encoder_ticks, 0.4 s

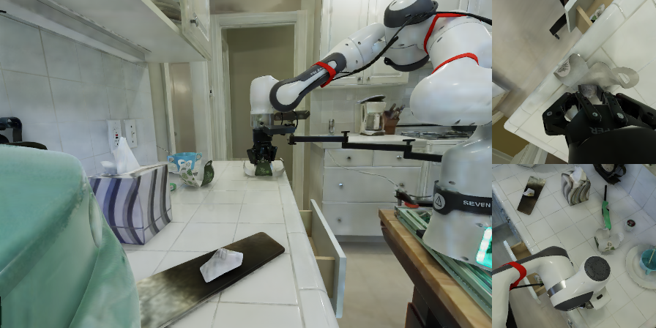R joints -100 47 70 -115 -53 122 39, 465 -351 226, -1 3 -100, 70 72 1, 40. Camera 428 550 450, 11 -97 -21, -99 -11 -2
905,2584,2839,736,1449,3432,2496,40

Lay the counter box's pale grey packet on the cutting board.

912,2576,2830,729,1434,3446,2515,20
